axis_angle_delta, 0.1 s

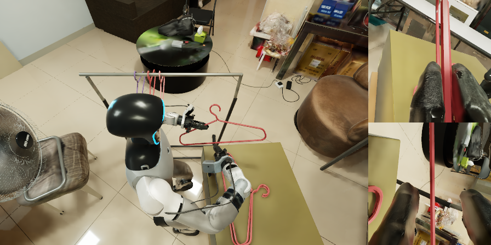R 261 62 877, -10 85 -52, -13 51 85, 34. L 236 173 905, 91 -41 -4, -35 -82 45, 7. Camera 73 -269 1584, 8 58 -81, 99 -14 0

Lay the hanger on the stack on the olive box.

right position: -0.2 0.3 0.2; rotation: 0.18 -0.46 0.87 2.3; gripper: 3.6
left position: 0.0 -0.4 0.2; rotation: -0.44 -0.11 -0.89 2.5; gripper: 0.0
